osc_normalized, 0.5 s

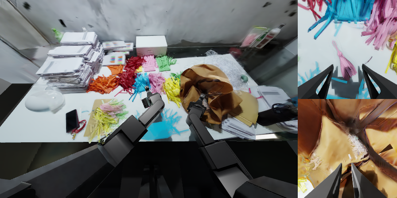R 483 -338 63, 52 -54 -66, -55 -81 21, 24. L 517 19 63, 36 14 -92, 41 -91 2, 78. Base. Camera 218 27 641, 49 0 -87, 0 -100 0

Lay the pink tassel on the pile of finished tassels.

[0.000, 0.000, 0.000, 0.000, 0.000, 0.000, 0.52, 0.038, 0.130, -0.276, 0.010, 0.030, 0.062, -0.56, 0.000, 0.000, 0.000]
